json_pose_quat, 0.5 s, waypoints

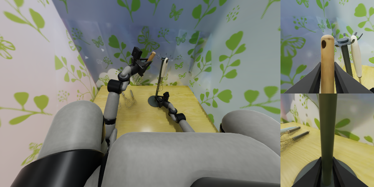R 539 -80 64, 77 64 -6, 64 -77 1, 18. L 529 14 391, 60 -79 13, -75 -61 -27, 23. Base. Camera 63 58 592, 70 1 -71, 1 -100 0
{"right": {"position": [0.539, -0.080, 0.064], "rotation": [0.231, -0.684, -0.249, -0.646], "gripper": 0.018}, "left": {"position": [0.529, 0.014, 0.391], "rotation": [0.237, 0.545, -0.373, 0.712], "gripper": 0.023}, "base": [0.000, 0.000, 0.000]}

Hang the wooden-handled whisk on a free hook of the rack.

{"right": {"position": [0.539, -0.080, 0.063], "rotation": [0.232, -0.684, -0.250, -0.645], "gripper": 0.000}, "left": {"position": [0.528, 0.008, 0.392], "rotation": [0.238, 0.542, -0.371, 0.716], "gripper": 0.000}}
